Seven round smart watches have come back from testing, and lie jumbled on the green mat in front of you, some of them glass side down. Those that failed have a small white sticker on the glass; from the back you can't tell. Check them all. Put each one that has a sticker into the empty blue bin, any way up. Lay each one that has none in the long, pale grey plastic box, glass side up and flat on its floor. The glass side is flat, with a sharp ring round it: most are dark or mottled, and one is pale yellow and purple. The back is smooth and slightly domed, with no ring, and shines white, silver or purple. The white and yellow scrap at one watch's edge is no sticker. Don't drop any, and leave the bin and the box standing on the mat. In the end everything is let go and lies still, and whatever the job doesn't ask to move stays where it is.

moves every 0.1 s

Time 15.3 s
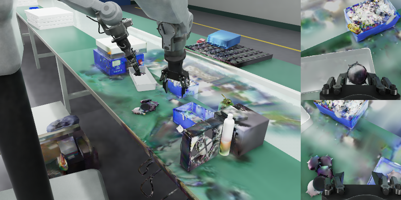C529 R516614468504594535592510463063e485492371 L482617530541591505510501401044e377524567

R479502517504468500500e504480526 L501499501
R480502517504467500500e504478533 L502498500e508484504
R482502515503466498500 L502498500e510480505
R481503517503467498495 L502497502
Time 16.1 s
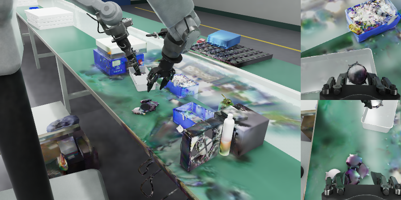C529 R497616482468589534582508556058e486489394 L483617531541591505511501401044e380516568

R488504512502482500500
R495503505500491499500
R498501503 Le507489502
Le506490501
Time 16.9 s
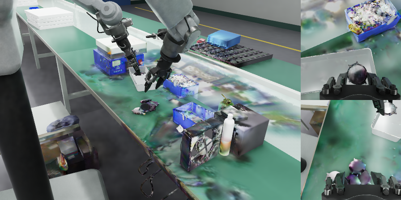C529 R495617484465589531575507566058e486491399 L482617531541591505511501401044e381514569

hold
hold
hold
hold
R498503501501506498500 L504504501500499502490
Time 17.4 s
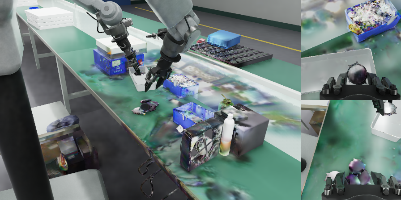C529 R495617484467589531576506564058e486490398 L483617530541591505511501401044e383514568

R496506502501512495500 L508508502499497504490
R489510501501520492500 L516518506500494506490
R487512504502525488500 L521527510500492508490e540502485
R479513503502526489500 L514530508500495505490e532500487
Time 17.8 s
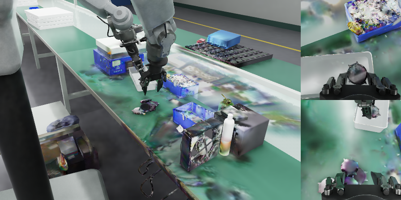C529 R495622486494592540593490537058e486490391 L489625530533594505518499402044e393516564

R478514504503526489500 L506527511502498502490
R479521504502521492500 L499521507
R481527505501515496500 L499516502
R490523505501508499500e499516517 L499509503500500500514e507494499
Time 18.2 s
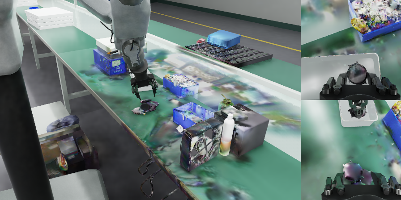C529 R491629488516590541597478509058e486499389 L490633531531595506519500402045e398517562

R492518504e499503518 L498505502500500500508e507489500
R502509501499499499475 L499501504501500500505
R503503501500500499475 L499500502
R501500501500500500483
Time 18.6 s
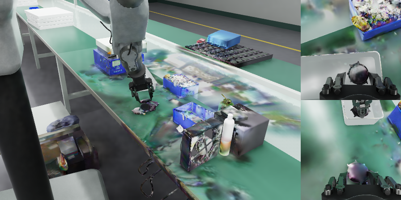C529 R490633489517590540597478509046e486500393 L489633532532595507519501402052e399514562

R500500501500500500488 Le504495500
R500501500500500500488 Le504495500
R500501500500500500488
hold
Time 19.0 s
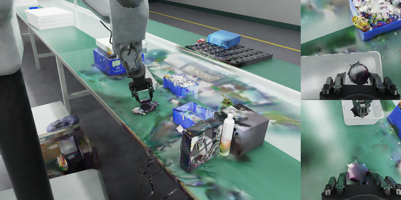C529 R490633489517590540597478509046e486500393 L489633532531595507519501402052e400513562

hold
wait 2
R500491500 L500493500
R500482500 L501485500
R500460500504501502490 L500465500499499500500
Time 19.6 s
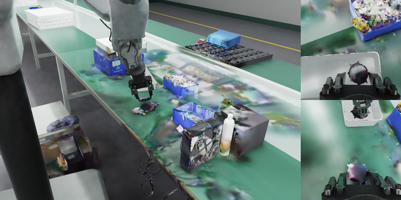C529 R489628489516590541597479509046e486497390 L488629532531595507519501402052e398511563

R498443500508501504490 L500449499498499499500
R497442498518502509490e498469447 L495447488487498494500
R494448495527502514490e492484431 L486454477477497490500e450480521
R495464483527503516490 L478464477473495490504e442487518
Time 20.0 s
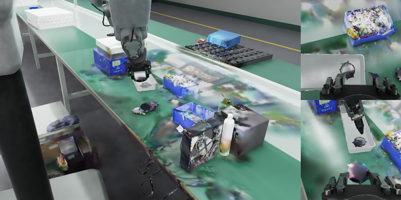C529 R485606491503575566600492505046e484489371 L485610526540591486522476405053e383503570

R495471483527504516490 L478469474471496490500
R493476484528504517490 L477473474471495489506
R491478484528504517490 L477474475472495490500
R493480484527505517490 L476474474471495490505
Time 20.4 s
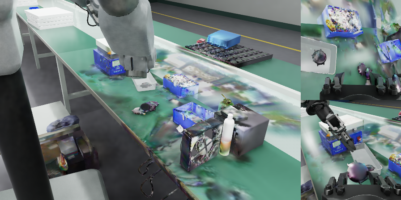C529 R480593487491540591599514504046e478499351 L477597514555570454520435426059e363503573

R491479486527504517490 L478473476471495490500
R491480487527503517490 L475475477471495490505
R490481488527503517490 L476475476471495490500
R489481490528503517490e479557494 L474478476472495491500
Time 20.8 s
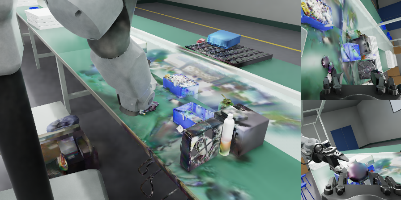C529 R476580483490496599593535511046e472515346 L468583504568534435511408462064e352504573

R486481491528502517490e474563497 L475477476472495491500
R488481491528503518490 L476478477472496492505
R487481492528502517490 L477480477473496492505e499521496
R488485495522501513490 L483487483480497494500e499520496
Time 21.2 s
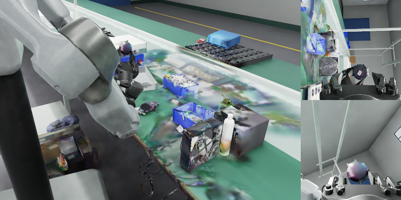C529 R471570479497455589584548526046e463537347 L459572494574498433499400501068e350509572

R492490497516502510490e471541505 L489492489487498497500
R497495499508501505490e480524501 L497495497494498498500
R499499500503501502490
hold
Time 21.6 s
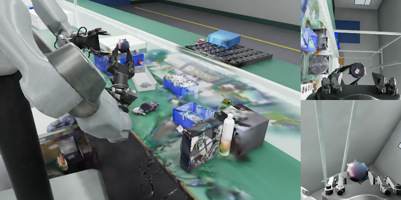C529 R470568479501446584581550531046e457546348 L458571493575491435496400509069e350512571

hold
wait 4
R506504498495501500490 L503506497506501502500
R512508495491502500490 L505511494512501503500
R524515489482503498490 L510514489522501504500
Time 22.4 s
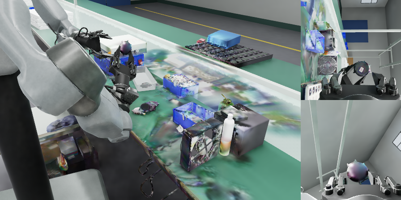C529 R473572478503455589581553524046e457542344 L459576491575504434501400495069e350511571

R533521486475504498490e500463463 L513521484529502506500
R541522481472506497490e496457458 L515518482530503506500
R546522478471508496490 L515519481530503506500
R545522478469507496490 L515519480531503506495
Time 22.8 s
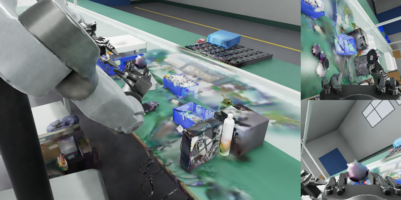C529 R488585472510496599583555494046e458526332 L465588485570542442511414451068e353509572

R545520479469506496490 L515518478531503506495e525515499
R545518480470506496490 L515518478531503506495e537522496
R545518481471506495490 L514520478530503507500
R544518482471506495490 L515520478530503507500
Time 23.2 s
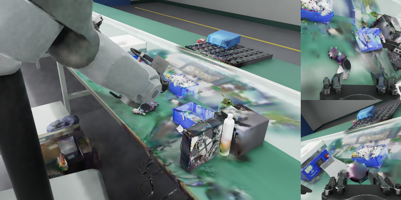C529 R505597463519540590583542463046e459513327 L471599479562571468517447417063e371517569

R544519484470506496490 L516520480531503506500
R544517486470505496490 L514523480531503507500
R543516489471505496490 L515525482532503508500e579531452
R542515491473505496490 L516525484532503507494e575529441
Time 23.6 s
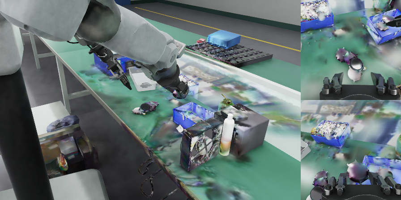C529 R522608454528575561580517442046e466510333 L476609472553585503517493402062e403528554

R538516493475504497490 L517525483530502507494
R528511497482503497490 L513521490524502506495
R519507500488502498490 L511514495517501504500
R509504500494500499490e512489517 L506508502510500502500
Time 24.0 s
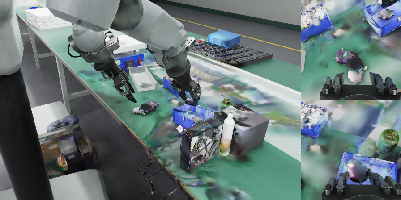C529 R532614451532586540577501436046e474510345 L480616467547584527514523404057e423533534

R505499502e507488509 L504502502504500500500e510492493
R503498499 L502500505
R503498499 L501499502
R502499499
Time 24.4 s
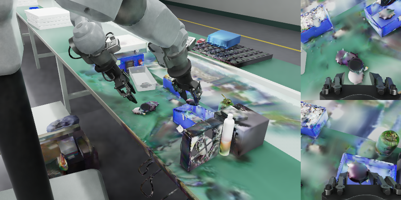C529 R532614452532586540578500437046e475507346 L481617467547584529514525404057e425532532

R502498500
R501499500
hold
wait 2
R501504499498505502490 L505502502
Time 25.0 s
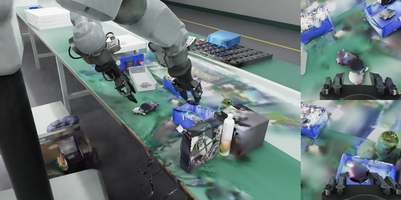C529 R533614451533586538576500436046e476507348 L481617468547583529514526404057e425531532

R501509499497509504490 L511504504
R501520503495515506490 L517516509
R501530502492520508490e516505542 L519526511501500499500e505498495
R498532507495512506490e515501539 L513529513e504500494
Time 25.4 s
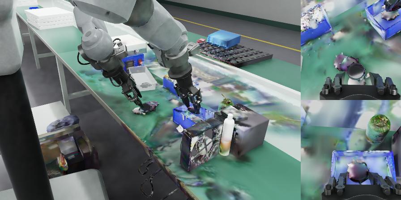C529 R534622451532592524560501420046e479510357 L487624470547583529514526404057e426531531

R502527508497503501490 L510525511
R503521502 L507519508
R499518501 L503515505
R498510500500500501514e503496508 L501508502500500501476
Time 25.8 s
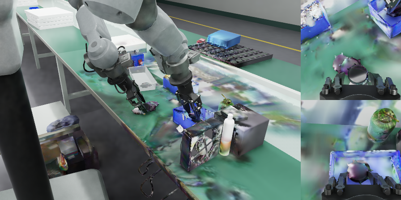C529 R535629452532592522558500419047e481511363 L490630473548583530514526405053e426532530

R498506500500500501510e504491507 L500504500500500501476
R501501500500499500507 L499502499500500500484
L499501499500500500487
L499501499500500500487
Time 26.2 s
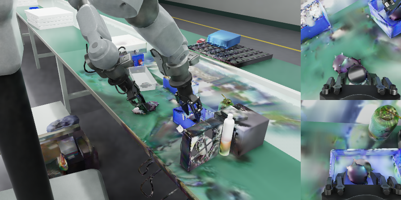C529 R535630452531592523559500419055e482509364 L490631473548583530514527405046e426532530

L499501499500500500487
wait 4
R499491499 L499493499
R498483499 L499485499
R495462498 L500465508499500500490
R492446498e499464484 L502449517498500499490
